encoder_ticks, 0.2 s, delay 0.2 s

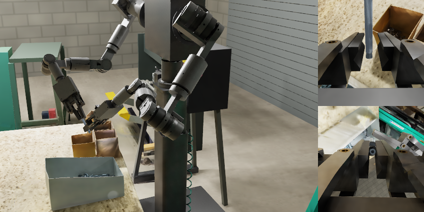R joints 136 -102 -64 -58 32 107 132, 501 6 260, -27 72 -64, -80 20 56, 7. L joints 51 68 -5 -113 4 63 -52, 478 60 221, 47 -55 -69, -85 -48 -20, 18. Torso joints 212. Base. Camera 758 1610 889, -35 -87 -34, -93 37 0
3595,888,1324,1392,2413,3263,3545,7,2633,2821,1991,759,2095,2760,1454,18,212,0,0,2048

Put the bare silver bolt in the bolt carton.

3595,888,1324,1392,2413,3263,3545,0,2678,2800,1986,768,2134,2728,1454,19,212,0,0,2048
